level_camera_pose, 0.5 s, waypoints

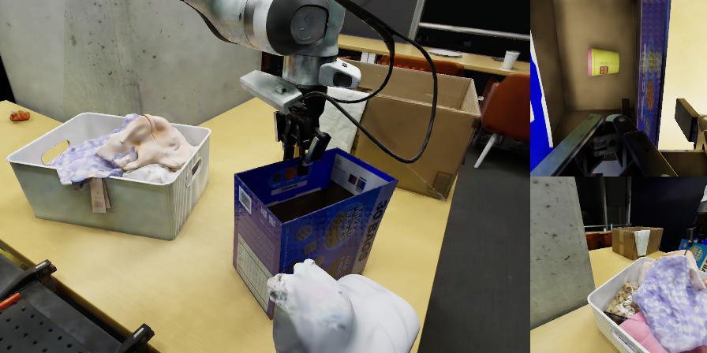R 78 343 599, -2 100 -1, -53 -1 85, 46. Camera 558, 3 53 85, 100 -5 0
R520586400498600499447499585046

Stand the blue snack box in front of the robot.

R520586400500600501446499584000
